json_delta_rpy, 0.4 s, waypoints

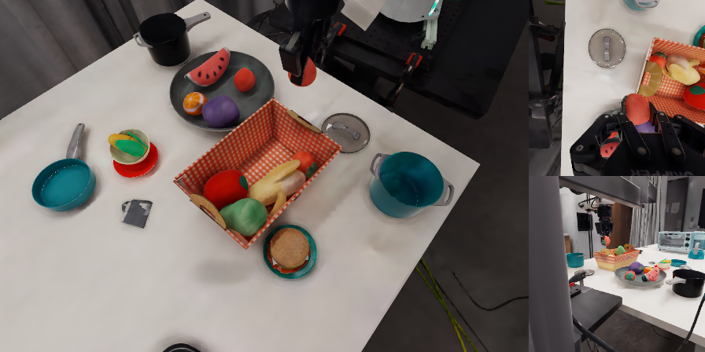R 452 -46 186, 1 2 -100, 100 5 1, 39. Camera 811 119 550, -37 -26 -89, -56 83 0

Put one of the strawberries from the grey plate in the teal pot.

{"arm": {"position": {"x": 12.9, "y": 160.4, "z": -21.5}, "rotation": {"roll": -1.2, "pitch": 1.0, "yaw": -6.4}, "grip": 0.00}}
